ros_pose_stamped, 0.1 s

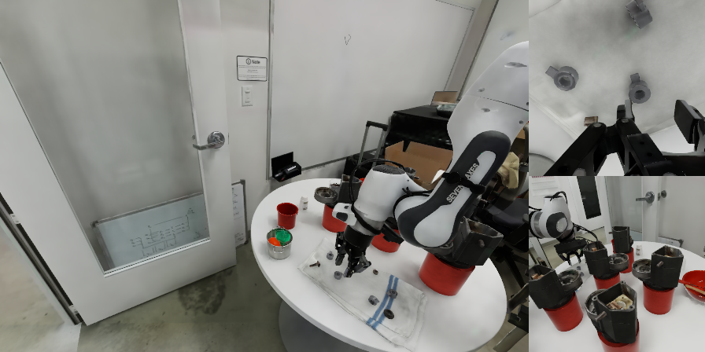R 551 245 54, 5 16 -99, -93 38 2, 40. Camera 333 716 607, 71 -53 -46, -59 -81 2
pose: {position: {x: 0.5508, y: 0.2451, z: 0.0544}, orientation: {x: -0.555, y: 0.828, z: 0.053, w: 0.065}}
gripper: {position: 0.0396}

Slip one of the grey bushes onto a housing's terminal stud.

pose: {position: {x: 0.5578, y: 0.2467, z: 0.0544}, orientation: {x: -0.562, y: 0.822, z: 0.056, w: 0.076}}
gripper: {position: 0.0405}
